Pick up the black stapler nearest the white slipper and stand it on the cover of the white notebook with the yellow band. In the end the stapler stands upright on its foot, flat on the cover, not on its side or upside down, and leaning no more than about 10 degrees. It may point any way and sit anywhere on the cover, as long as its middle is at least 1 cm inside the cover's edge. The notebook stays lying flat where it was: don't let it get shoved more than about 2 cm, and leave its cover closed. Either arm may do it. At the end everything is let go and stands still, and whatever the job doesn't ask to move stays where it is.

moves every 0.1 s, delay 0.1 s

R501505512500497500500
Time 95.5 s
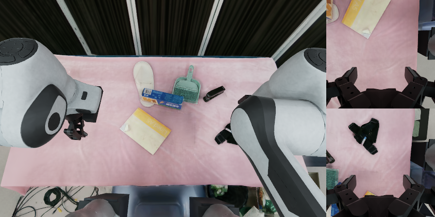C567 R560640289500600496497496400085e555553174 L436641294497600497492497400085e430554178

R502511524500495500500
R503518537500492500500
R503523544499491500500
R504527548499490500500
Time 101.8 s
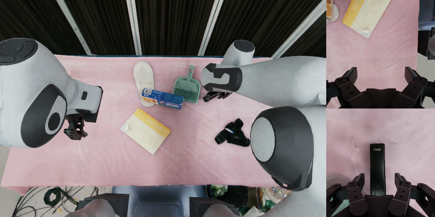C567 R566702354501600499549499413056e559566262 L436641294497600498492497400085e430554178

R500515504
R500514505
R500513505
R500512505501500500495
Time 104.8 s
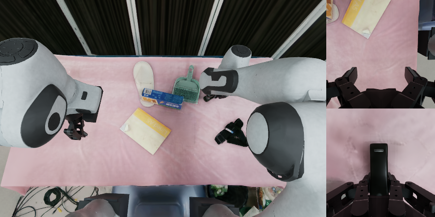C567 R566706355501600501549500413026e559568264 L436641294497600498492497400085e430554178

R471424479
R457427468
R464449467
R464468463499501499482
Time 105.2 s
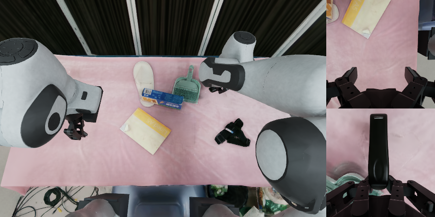C567 R558689354499600501551502414013e557561255 L436641294497600498492497400085e430554178

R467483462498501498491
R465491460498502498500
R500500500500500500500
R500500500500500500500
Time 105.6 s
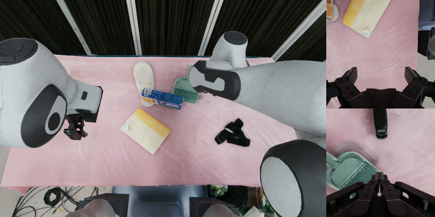C567 R548684347498600500551501414002e555556248 L436641294497600498492497400085e430554178

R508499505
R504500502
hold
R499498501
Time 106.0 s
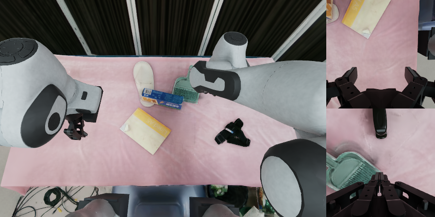C567 R549685347498600500551501414002e555557248 L436641294497600498492497400085e430554178

R499497501
R499497501
R509499507500499500540
R518501512500498499540
R531504518500497499540
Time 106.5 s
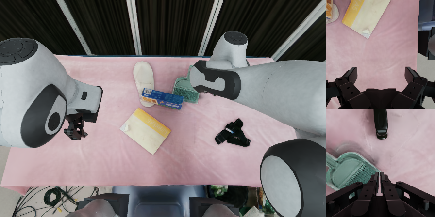C567 R549684348498600501551502414009e555557249 L436641294497600498492497400085e430554178

R539506522499497499540
R537507520499497499540
R538508521498497499540
R535507520498496499540
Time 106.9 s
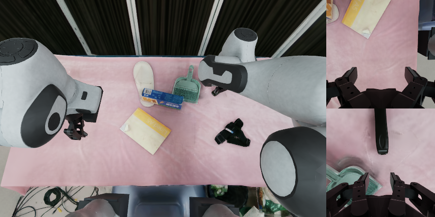C567 R559685354499600502554503416044e557559253 L436641294497600498492497400085e430554178

R532506519498496499537
R522504513498497499528
R519503511497498499519
R516503509497498499510
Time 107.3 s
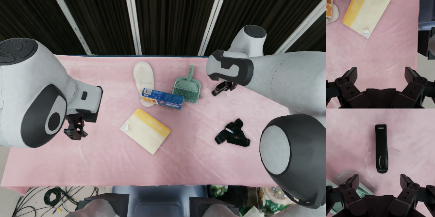C567 R568687359500600503557503418079e560562257 L436641294497600498492497400085e430554178

R516502508497498499500
R516502507498498499500
R515501505
R514501504
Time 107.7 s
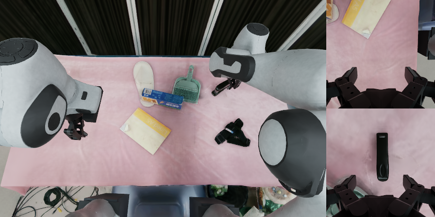C567 R572688362500600503558502419085e561564259 L436641294497600498492497400085e430554178

R513501503
R512501503497499500500
R512501503497499500500
R509500502
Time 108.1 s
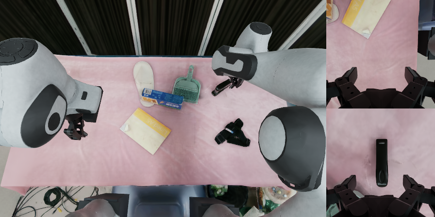C567 R575688364500600503559502419085e562565261 L436641294497600498492497400085e430554178

R506500500
R504499499
R502499498
R502499497
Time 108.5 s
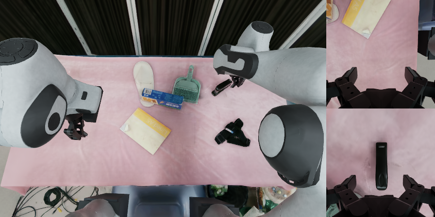C567 R576689365500600502559502419085e563566262 L436641294497600498492497400085e430554178

R502499497
R502499498
R502499499
R502500499
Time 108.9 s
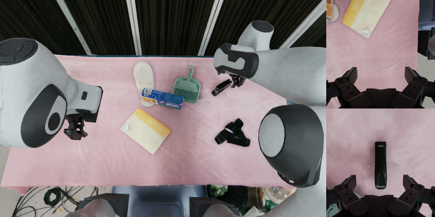C567 R576688364500600501559501419085e563566262 L436641294497600498492497400085e430554178

hold
hold
hold
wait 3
R502514501500500499471
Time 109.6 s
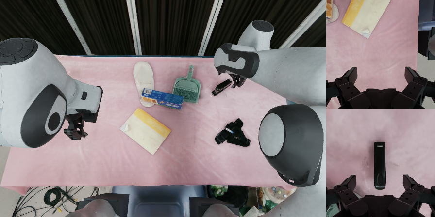C567 R577689364500600500559500419085e563567262 L436641294497600498492497400085e430554178

R503527502500500499471
R504532503500499499474
R504534505501499499484
R503531507502499499493
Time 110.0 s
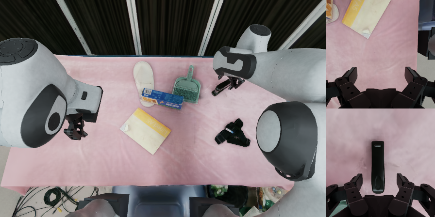C567 R577694363500600498559499419059e563569264 L436641294497600498492497400085e430554178

R503525507
R502520507
R502516506
R502513506
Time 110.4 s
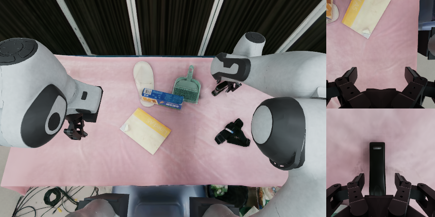C567 R577702363500600498559499420056e564573268 L436641294497600498492497400085e430554178

R502511506
R502510506
R501507505
R501507505502500500495
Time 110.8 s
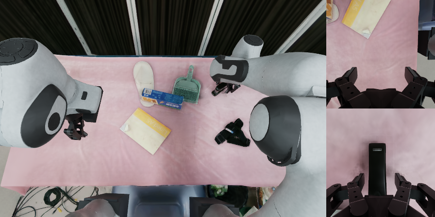C567 R578706363500600498559499420056e564574269 L436641294497600498492497400085e430554178

R501506505502500500495
R501505505503500500492
R500505505503500500495
R500503505503500500460
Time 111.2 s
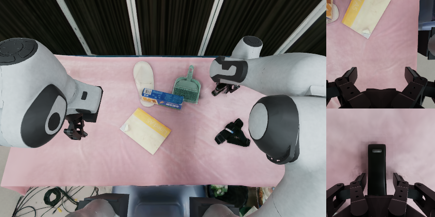C567 R578707364500600498559498420048e564575270 L436641294497600498492497400085e430554178

R499502504502500500460
R499501504502500500460
R499501503502500500467
R499503501502500500474
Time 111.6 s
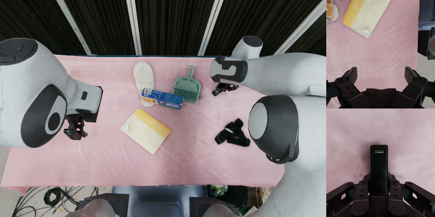C567 R578707364500600499559499420026e564575270 L436641294497600498492497400085e430554178

R499503501502500500474
R499503501502500500474
R499503500
R499503500
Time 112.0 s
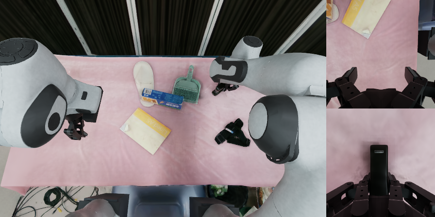C567 R578707365500600500559500420026e564575270 L436641294497600498492497400085e430554178

R499503499
R499503499
R499503499
R499503499
R499503499
R499503499
R499503499
R499503499
R499503499
R499503499
R500486500
R501470501
R494448496
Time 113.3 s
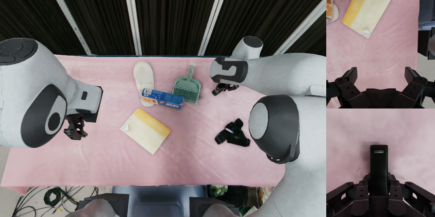C567 R578707365500600500559500420026e564575270 L436641294497600498492497400085e430554178

R487427490
R469421476
R472437473
R461446462497501499490
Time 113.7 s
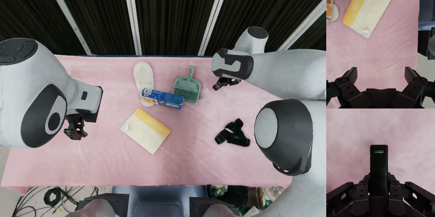C567 R575693366499600503560503420026e563569265 L436641294497600498492497400085e430554178

R459465458496502499490
R457476456496502498490
R457482456497502498490
R468484464498502498490
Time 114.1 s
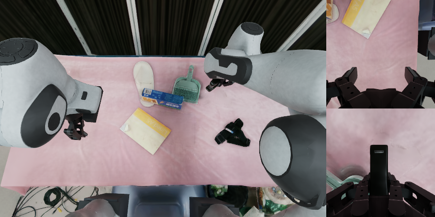C567 R562686358499600502560502420026e559562256 L436641294497600498492497400085e430554178

R470484466
R470485467
R466485466
R471485471
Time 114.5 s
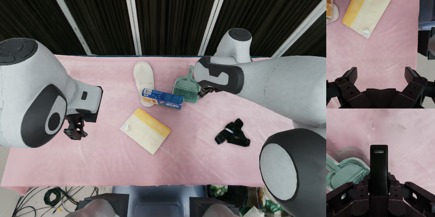C567 R552685351498600500560501420026e556558251 L436641294497600498492497400085e430554178

R469485470
R468485469
R465486467
R472486471
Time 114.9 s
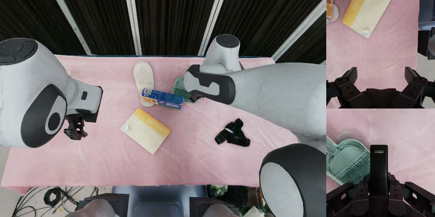C567 R542685344498600500560501420026e554556247 L436641294497600498492497400085e430554178

R471486470
R470486470
R466486468
R473486472
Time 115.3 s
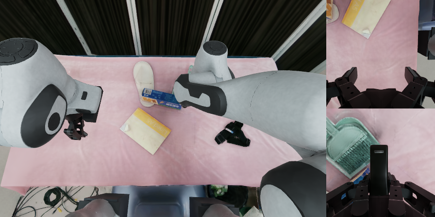C567 R531685337498600500560501420026e552554243 L436641294497600498492497400085e430554178

R471486472
R471487471
R467487469
R473487473
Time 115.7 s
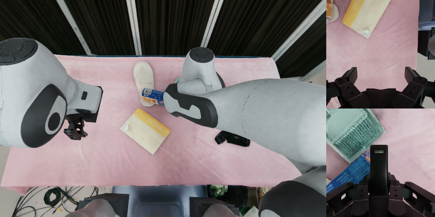C567 R521685330498600500560501420026e549552240 L436641294497600498492497400085e430554178

R472487472
R471487472
R468488470
R474488474
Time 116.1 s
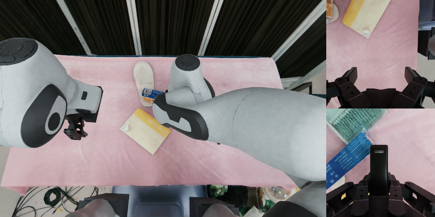C567 R511685323498600500560501420026e547551236 L436641294497600498492497400085e430554178

R473489474
R472489473
R468490471501502498490
R474490475
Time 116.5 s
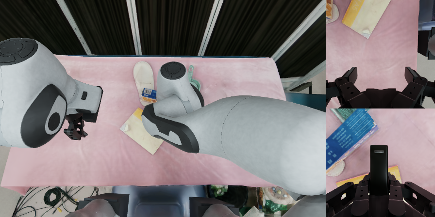C567 R500685316498600499560500420026e545551234 L436641294497600498492497400085e430554178

R475497476
R476504477501502498490
R474511476501502498490
R479511481
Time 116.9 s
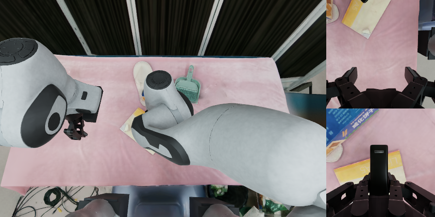C567 R491686309498600500560501420026e543551233 L436641294497600498492497400085e430554178

R483521485
R488526490
R491529493
R493528495
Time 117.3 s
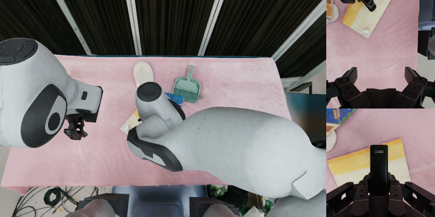C567 R486693305499600500560501420026e541553237 L436641294497600498492497400085e430554178

R494522497
R496517499
R498512502501502498490
R500508504501502498490
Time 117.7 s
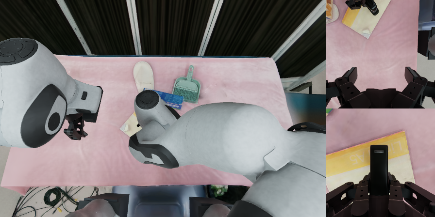C567 R484701302498600499560500420026e538556242 L436641294497600498492497400085e430554178

R500506505501502497490
R501506505501502497490
R500505505501501498490
R499504505
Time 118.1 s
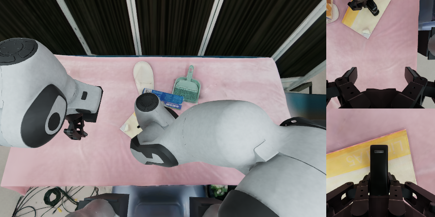C567 R484704302499600499560500420026e537557245 L436641294497600498492497400085e430554178

R500504506
R500502506501502498490
R501500506501502497490
R501500506501502497490
